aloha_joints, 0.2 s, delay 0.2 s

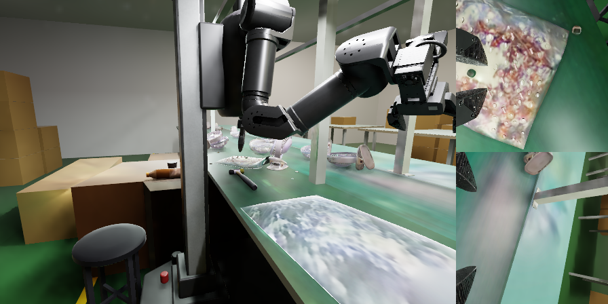R joints 4 -6 -46 -130 32 46 93, 378 -437 210, 75 32 -58, 39 -92 0, 92. L joints 115 91 74 -143 -61 -47 -56, 96 274 64, -11 0 -99, 41 91 -5, 29. Camera -282 -860 264, 26 95 -18, 96 -26 -1
[2.008, 1.581, 1.288, -2.498, -1.057, -0.813, -0.983, 0.31, 0.067, -0.111, -0.807, -2.262, 0.551, 0.809, 1.615, 1.00]

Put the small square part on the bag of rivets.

[1.858, 1.317, 0.952, -2.185, -0.797, -0.901, -0.754, 0.33, 0.067, -0.111, -0.807, -2.262, 0.551, 0.809, 1.615, 1.00]
